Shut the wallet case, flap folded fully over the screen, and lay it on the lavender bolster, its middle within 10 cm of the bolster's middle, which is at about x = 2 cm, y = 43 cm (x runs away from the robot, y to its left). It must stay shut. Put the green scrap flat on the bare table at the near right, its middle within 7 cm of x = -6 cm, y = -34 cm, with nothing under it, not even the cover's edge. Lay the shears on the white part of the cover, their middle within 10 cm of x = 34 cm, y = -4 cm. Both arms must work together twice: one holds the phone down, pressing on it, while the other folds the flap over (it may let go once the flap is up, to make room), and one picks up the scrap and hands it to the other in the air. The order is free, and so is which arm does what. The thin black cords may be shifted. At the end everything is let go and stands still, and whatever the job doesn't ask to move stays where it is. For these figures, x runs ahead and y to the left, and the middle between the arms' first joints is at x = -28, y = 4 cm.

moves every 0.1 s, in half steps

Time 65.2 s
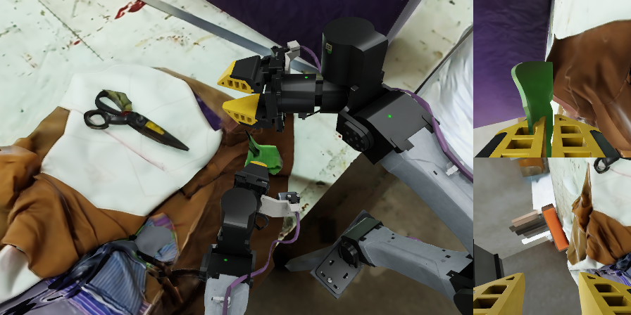C568 R493601318404521516515593467039 L514655309532536588492593464002

L537546524483502517498
L539548525480500516498
L553550537478502518498
L539548522481502515498
L538552521480500516498
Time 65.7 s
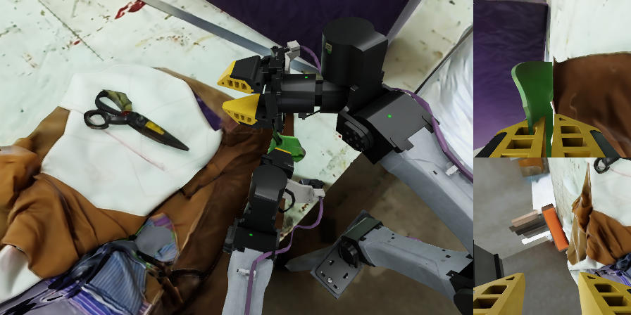C568 R493601318404521516515593466039 L526657316534541584486591461002

L539556525479500515498
L555556535477502516498
L539552520480500514498
L538554518479500515498
L539558522477500516498
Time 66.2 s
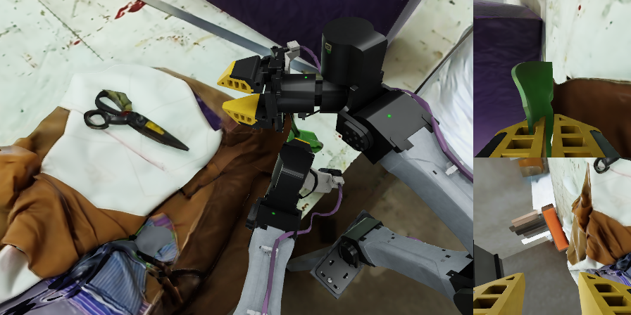C568 R493601318404521516515593466039 L538659323536547580482588457002

L553558537477500516498
L538558518479500515498
L536566512476500515498
L537570517474500516498
L537566524477500513498
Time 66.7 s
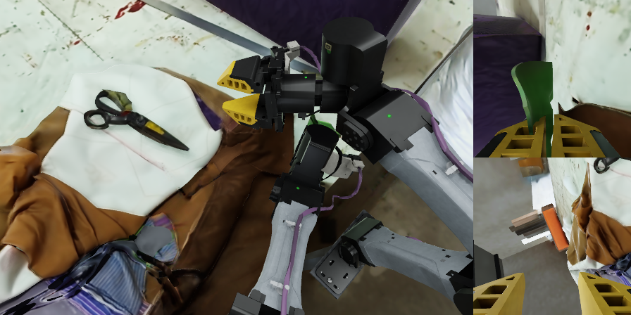C568 R493601318404521516515593466039 L548661330538552577478586453002

L537574517477500513498
L529580507476498515498
L518578503477496513498
L506580498480496514498
L497580493483496511498
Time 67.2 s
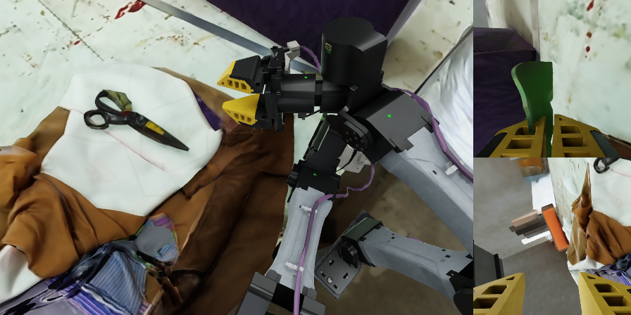C568 R493601318404521516515593466039 L558667334539557572474582450002

L492576494485494510498
L491564495488494510498
L492558496489494509498
L493554495491496508498
L493554495491496508498
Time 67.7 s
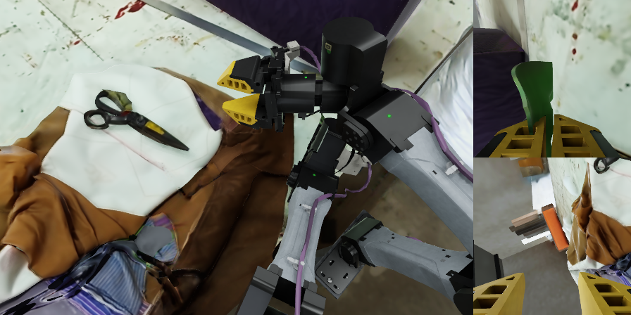C568 R493601318404521516515593466039 L558672334538559571473581447002

L493558495492496506498
L495558497494494508498
L495554497494494508498
L495550497495494507498
L493542498495496507498
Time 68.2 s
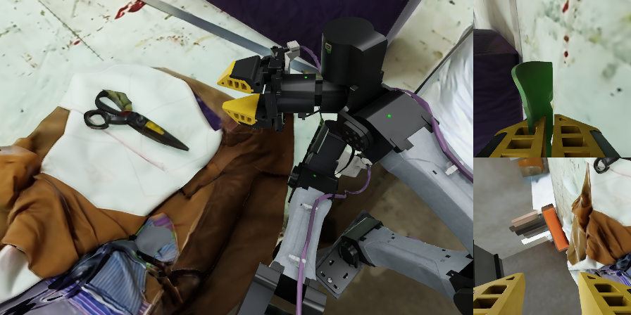C568 R493601318404521516515593466039 L558675334537561570472580446002

L492540499497496505498
L490540498497496505498
L490540498495494507498
L490540498495496507498
L492534494494496505498
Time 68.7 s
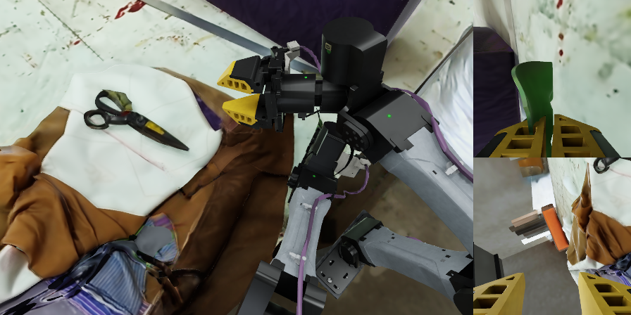C568 R493601318404521516515593466039 L557678334536562570472579445002

L495520494
L499508496
hold
hold
hold
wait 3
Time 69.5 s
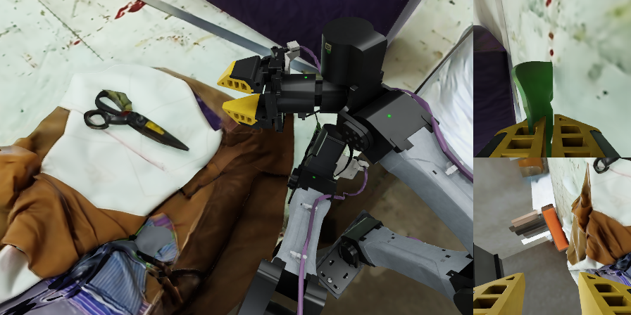C568 R493601318404521516515593466039 L557680334534563570472578444002

L499504498500500500514
L499506498500500500512
L499510498500500500523
L500512500500500500514
L496514495500500500510
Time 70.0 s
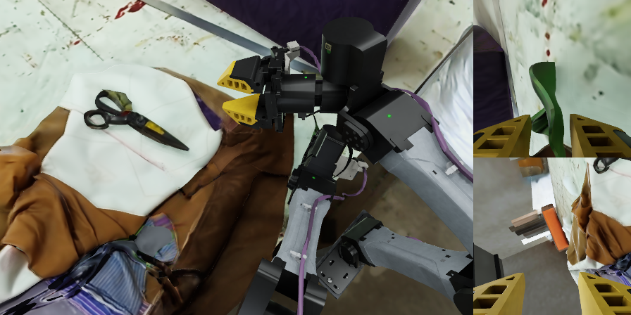C568 R493601318404521516515593466039 L557681333534563569472577443027

L494518492
L491520486
L491510486
L490492485507500497500
L488480482509500498500
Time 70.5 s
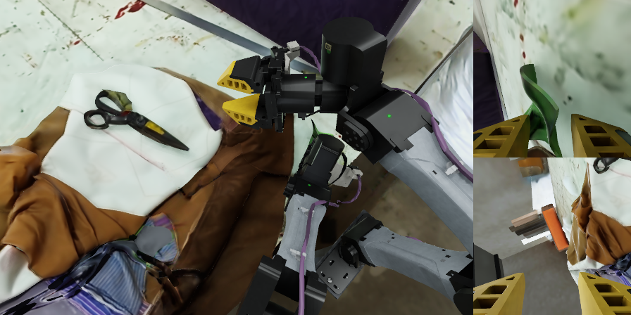C568 R493601318404521516515593466039 L555686330534563569472577443029

L481480467
L476482458
L474478452
L474476452
L472456453
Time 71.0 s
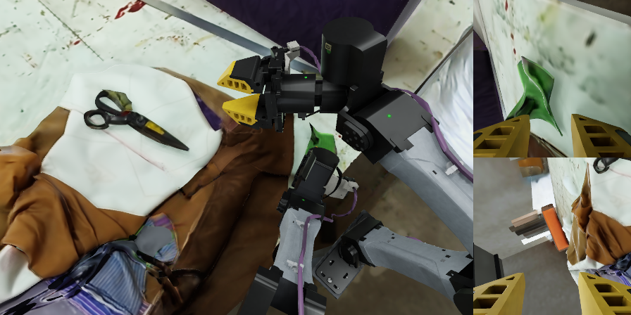C568 R493601318404521516515593466039 L552686322534563569472577443029

L473436455
L473402455
L473370457506502498500
L473344457509502498500
L469342456509500498500
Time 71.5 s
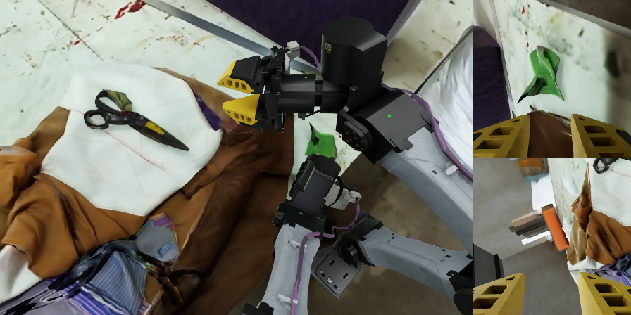C568 R493601318404521516515593466039 L548676314534564569472577443029

L474390465
L479440474
L482482481495500504500
L483494485494500505500
L486488489
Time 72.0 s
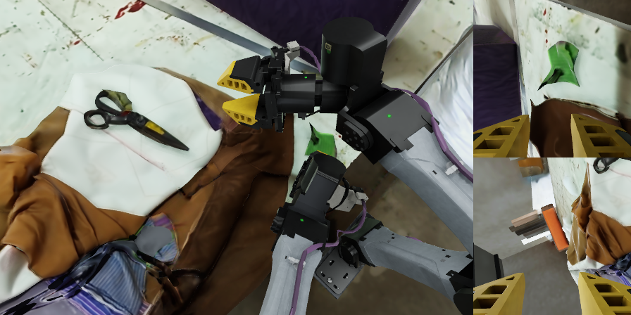C568 R493601318404521516515593466039 L547664311534562570472578444029

L488482492
L489478493
L493476495
L496476498
L498484501
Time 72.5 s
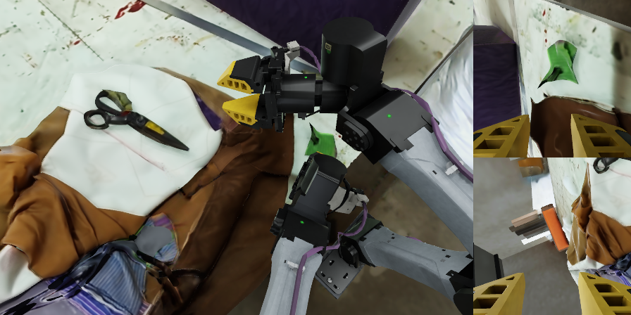C568 R493601318404521516515593466039 L546662310534563570472578444029

L498496501
L498504501
L498504501
L498504501
L498504501
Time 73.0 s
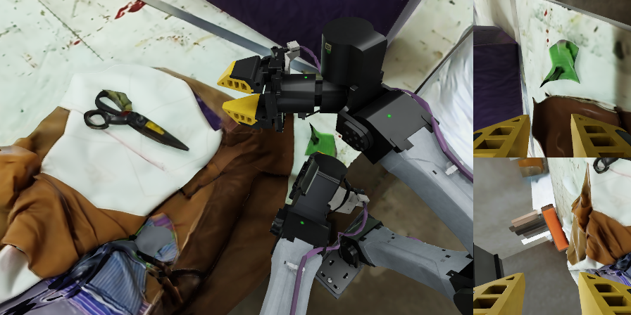C568 R493601318404521516515593466039 L546661310534563570471578444029

L498504501
L498504501
hold
hold
hold
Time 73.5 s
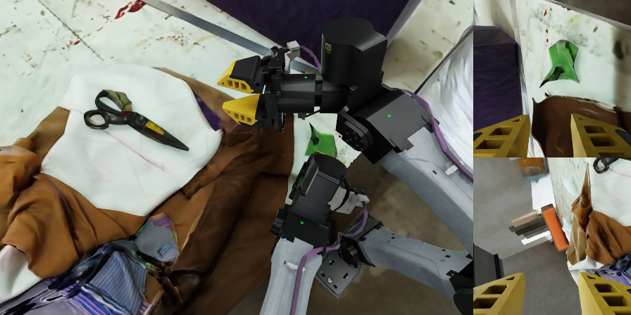C568 R493601318404521516515593466039 L546661310534563570471578444029

hold
hold
hold
hold
hold
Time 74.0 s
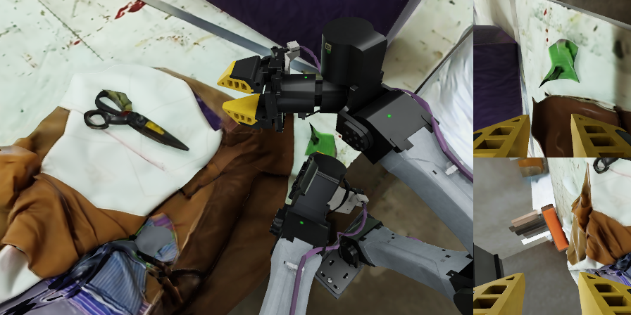C568 R493601318404521516515593466039 L546661310534563570471578444029

done
